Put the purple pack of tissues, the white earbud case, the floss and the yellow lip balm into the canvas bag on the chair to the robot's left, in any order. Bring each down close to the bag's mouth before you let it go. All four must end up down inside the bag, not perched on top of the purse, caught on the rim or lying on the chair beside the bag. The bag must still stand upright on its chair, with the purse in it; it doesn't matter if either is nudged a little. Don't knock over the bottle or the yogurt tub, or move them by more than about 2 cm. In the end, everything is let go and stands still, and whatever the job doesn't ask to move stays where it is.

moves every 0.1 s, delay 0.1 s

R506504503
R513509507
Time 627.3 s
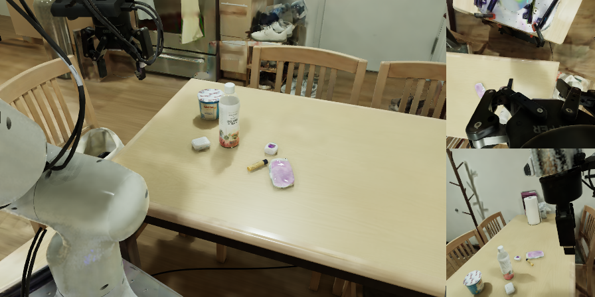C536 R448596442506599488404509527087e428517332

R529519515
R544529522
R560539529
R568547534
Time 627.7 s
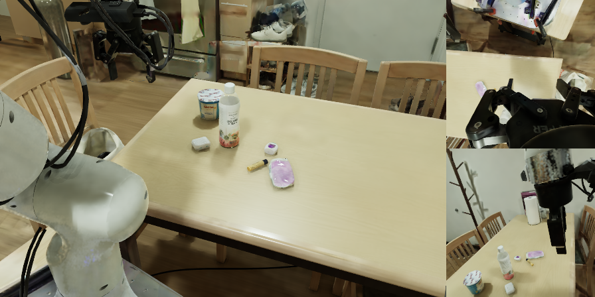C536 R455600446505599489405508529087e430516337

R572550537499498500480
R573551539498498500480
R573549541499499500483
R573546543500499500493
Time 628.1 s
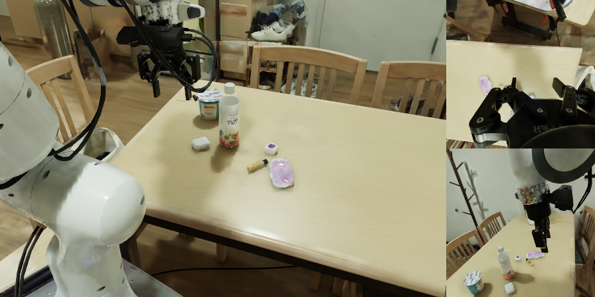C536 R475615455505599489405508529071e438513353

R573546545501499501500
R573546545502500501500
R574546545502500501500
R575547545502500501500
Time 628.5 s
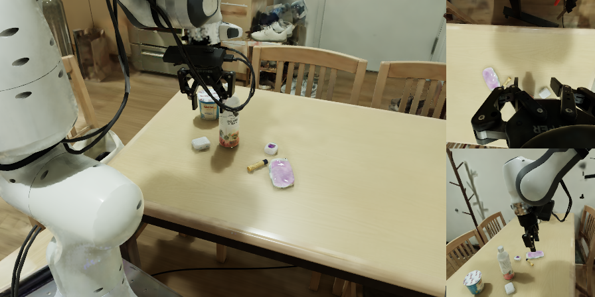C536 R495629466504600491405507531068e450514371

R575547546502500501500
R575547546503500501500
R575547546503500501500
R575547546503500501500
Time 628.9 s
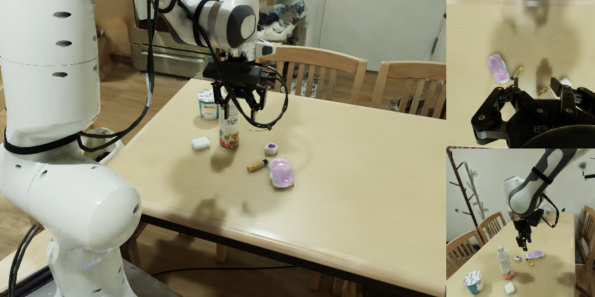C536 R515643477502600494406504533068e464522387

R570545544503500501500
R565543543503500501500
R552541541503500501500
R541540540503500501500
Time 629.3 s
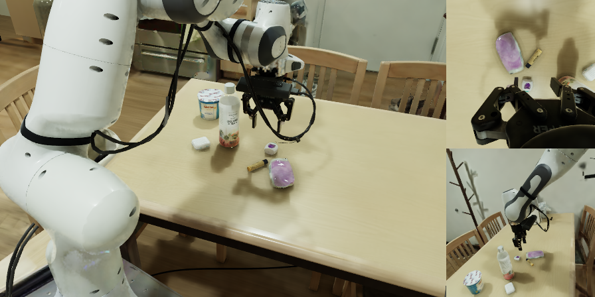C536 R534656486501600496406502535068e476534400

R522535536503500501500
R509531532503500501500
R499523524
R493515520
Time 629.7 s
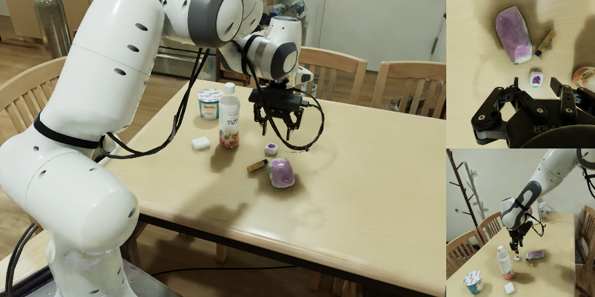C536 R541668494500600497407501536068e483544407

R494506514
R497500510
R500497508
R501496506
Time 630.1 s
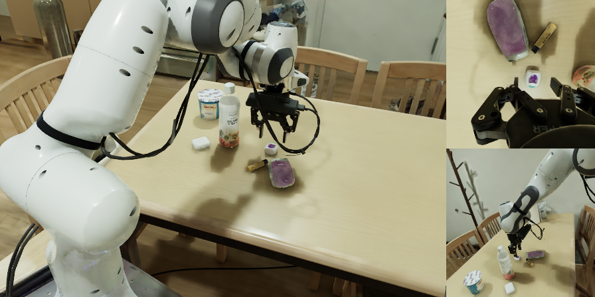C536 R539671497500600498406501534068e484547409

R501497505
R500498504
R500499503
hold
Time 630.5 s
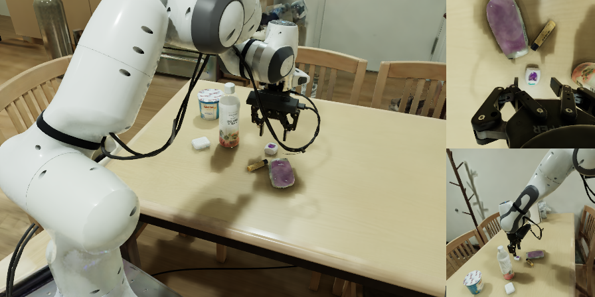C536 R539670498500600499406500535068e484547410

hold
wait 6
R500509501
R500516503500501500500
R500516503
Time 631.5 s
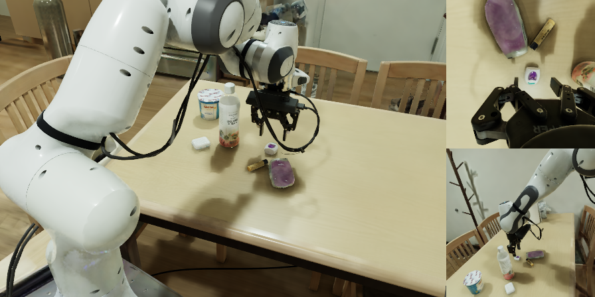C536 R539671498500600499407500536068e484548410

R500518504
R501517503
R501515503500501500500
R502513503
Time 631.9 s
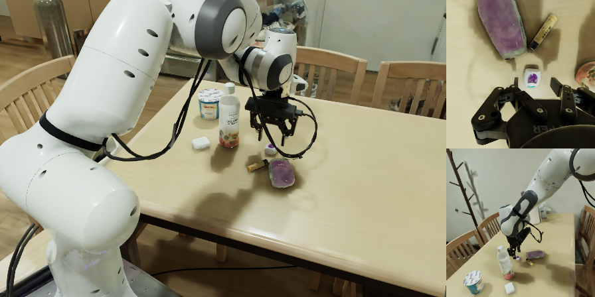C536 R539676499499600499407500537068e485551412

R502510502
R502509502
R502509501
R502510501
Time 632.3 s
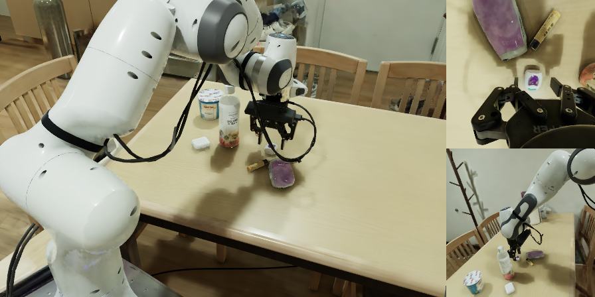C536 R539680499499600499407499537068e485553413

R502507501
R502505501
R502502501
hold
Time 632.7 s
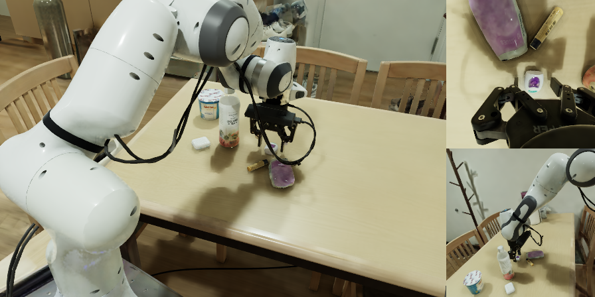C536 R539682500499600499407499537068e486554413

hold
hold
hold
R501500499500500499460
R501500499500500499460
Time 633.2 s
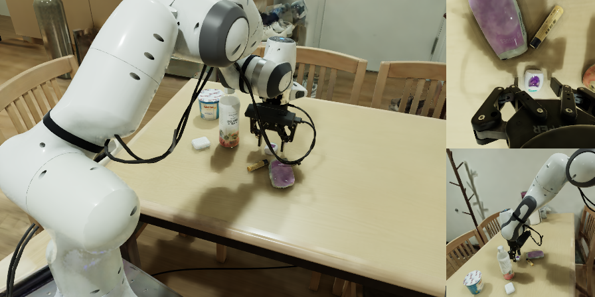C536 R539682500499600499407499537067e486555413

R501500499500500499460
R500500498500500499460
R500500498500500500460
R499500498500500500462
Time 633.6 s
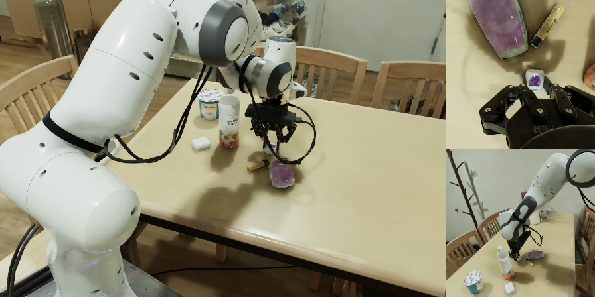C536 R539682500500600500407500537038e486555414

R499500498500500500462
R499500498500500500462
R499500498
R499500498
R499500498
R499500498
R499500498
R499500497
R499500497
R499500497
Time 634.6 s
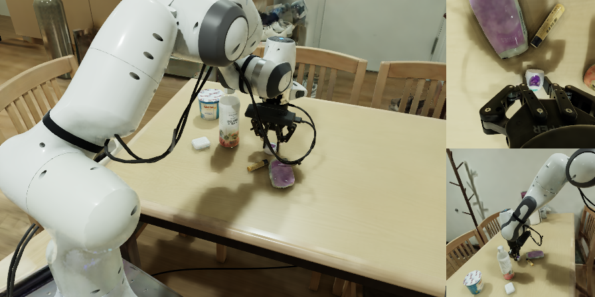C536 R539682500500600500407500537038e486555414

R499500497
R499500497
R499500498
R499500498
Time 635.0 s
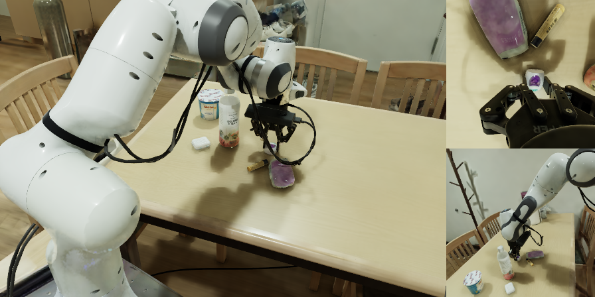C536 R539682500500600500407500537038e486554413

R499501498
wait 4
R503492498
R506484496
R508464489
R510444483
R498428468
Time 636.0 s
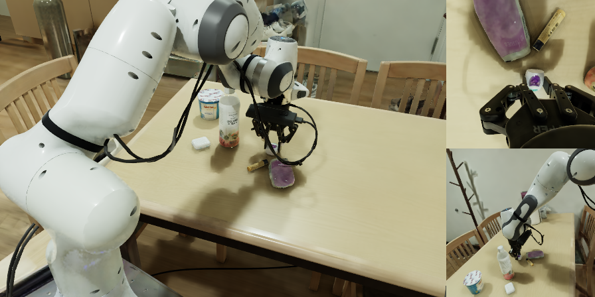C536 R540679498500600499408500539038e485552411

R484421454
R458430449
R437440449500497501490
R417461472501497501490
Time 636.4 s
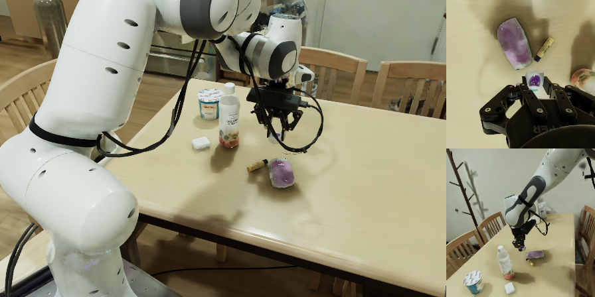C536 R538662487501600498408501540038e480538402

R408477495
R406491519504500500490
R409500534505501500490
R414504542506503501490
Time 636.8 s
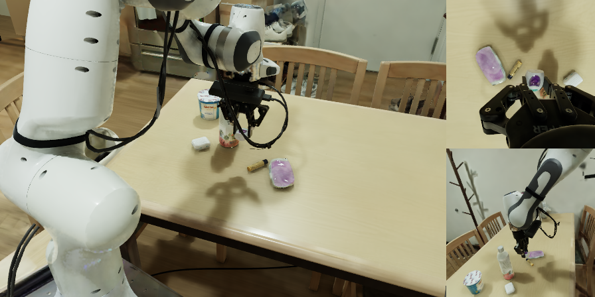C536 R511657483499600497407500538038e468527395

R419504546507504502490
R421504548508505503490
R422505550509506503490
R421507552509507504490
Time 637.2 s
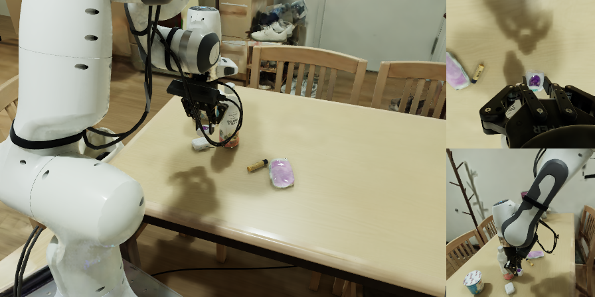C536 R485659492498600501409498540038e462526398

R419509553508507504490
R418510554508506505490
R418510556508506505490
R418509560508506505490
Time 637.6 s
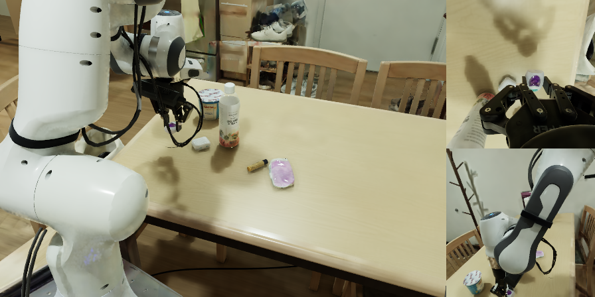C536 R460663502496600507411493545038e456529403

R418509562508507505490
R417510563508507505490
R417510563508507504490
R417511564508506504490
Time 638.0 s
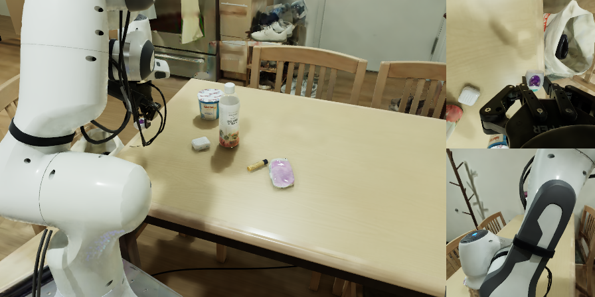C536 R435666513492599513414486550038e449534410

R418512564508506503490
R418513565509506503490
R418514565509506503490
R422524563507504502490
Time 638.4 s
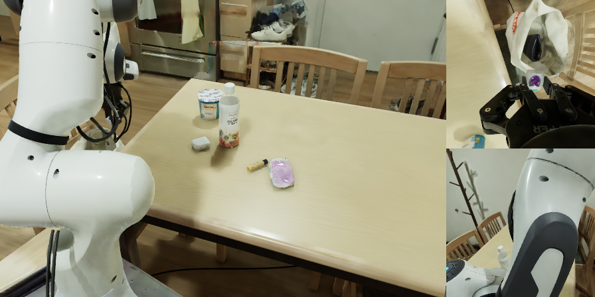C536 R410670524489597519418480554038e440542418

R427534560505503501490
R445548552504501500490
R462559544503501499490
R481559535
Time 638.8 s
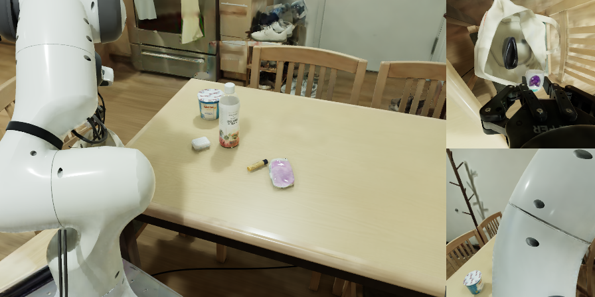C536 R389679533487597523420477555038e430555425

R491553531503500499490
R496539528504500499490
R496526526504500499490
R495512524504500499490
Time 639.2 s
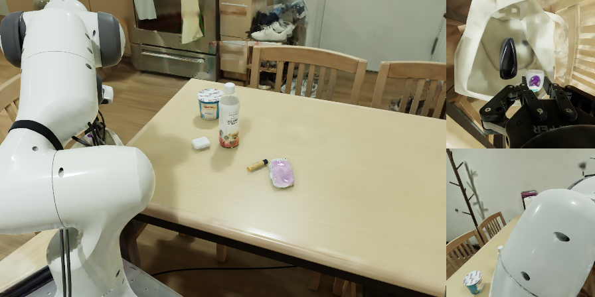C536 R387696536488597522420478556038e427568430

R493503522504500500490
R493498520504500500490
R494497518504500500490
R494497517503500499490
